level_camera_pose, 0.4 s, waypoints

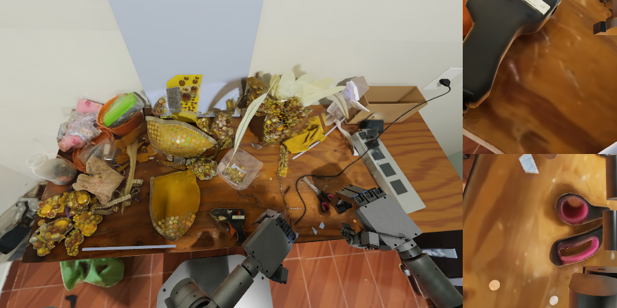R 386 580 92, -17 99 2, -15 -1 -99, 25, tips -60 -73 131, -64 -103 127, -40 -121 127, -5 -90 65. L 168 659 48, -11 99 10, 39 -5 92, 55, tips -58 79 131, -67 142 127, -44 165 129, -11 105 33. Camera 674, 8 90 44, 100 -9 0
R597645273483599502485499401025t500500500i500500500m500500500r500500500 L542665262489599510539495592055t500500500i500500500m500500500r500500500

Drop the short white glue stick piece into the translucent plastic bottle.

R597645273483599502485499401026t499499500 L542665262489599510539495592047t501502498m504490498
